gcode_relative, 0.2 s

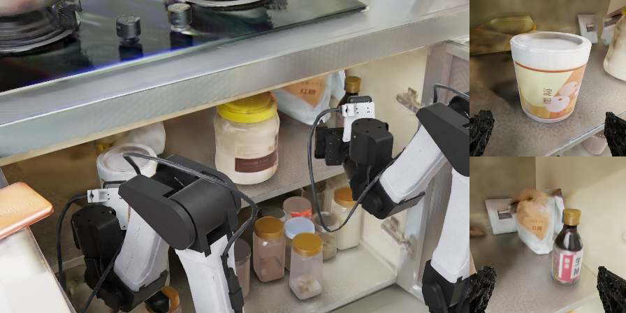R 398 -249 135, 91 -41 1, -41 -91 1, 88. L 424 204 77, 88 -47 -12, -47 -88 2, 94. Camera -601 515 861, 75 -39 -54, -48 -88 -2

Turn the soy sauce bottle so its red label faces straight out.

T1 G91 G1 X-5.9 Y3.6 Z-2.7 A0.1 B0.6 C2.1 S93.9
T2 G91 G1 X0.0 Y0.0 Z0.0 A0.0 B0.0 C0.0 S94.0
